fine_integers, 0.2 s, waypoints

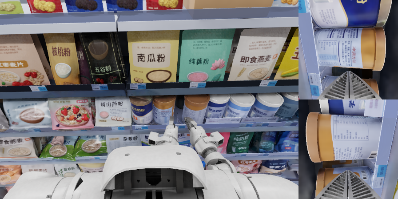R 520 -190 111, 96 21 -17, -17 -3 -98, 0. L 526 -110 114, 97 -19 -17, 17 -3 99, 0. Camera -104 2 795, 76 1 -65, -1 -100 -2
52024,-19004,11057,-14386,11647,-9727,0,52642,-11049,11378,14276,11826,9894,0

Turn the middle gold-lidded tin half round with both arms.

52188,-18576,11176,-14356,11701,-9816,0,52420,-10403,11245,14227,11902,9971,0
